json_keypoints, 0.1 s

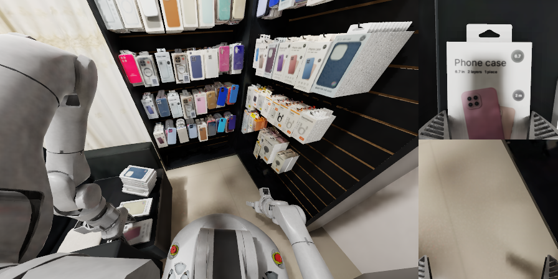R 420 -229 -168, 48 0 -88, -1 -100 -1, 119. L 176 430 22, 0 0 -100, 96 28 0, 86. Base. Head 4 38. Camera 38 28 683, 78 8 -62, 6 -100 -5
{"right": {"points": [363.1, -229.1, -62.5, 421.1, -159.4, -167.4, 419.4, -298.2, -168.7]}, "left": {"points": [176.3, 430.8, 142.1, 227.4, 444.9, 22.1, 125.4, 415.5, 22.1]}, "base": [0.0, 0.0, 0.000], "head": [0.075, 0.672]}

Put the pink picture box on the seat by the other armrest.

{"right": {"points": [363.4, -229.1, -62.4, 421.3, -159.4, -167.3, 419.6, -298.2, -168.6]}, "left": {"points": [176.6, 430.9, 141.8, 226.2, 444.7, 21.8, 127.3, 416.3, 21.7]}, "head": [0.075, 0.670]}
